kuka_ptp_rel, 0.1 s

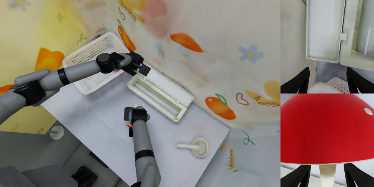R joints -62 31 -79 -80 -91 -49 -17, 450 -95 42, 18 11 -98, -53 85 0, 47. L joints -53 7 -44 -59 -22 27 -58, 644 21 146, 33 -26 -91, -94 -4 -33, 54. Camera 347 -201 897, 24 17 -96, 58 -82 0

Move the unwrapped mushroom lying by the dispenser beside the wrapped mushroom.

R: PTP_REL {A1 -0.09, A2 -0.06, A3 0.04, A4 0.02, A5 0.09, A6 -0.16, A7 0.00}
R: GRIP(3.1)
L: GRIP(55.3)
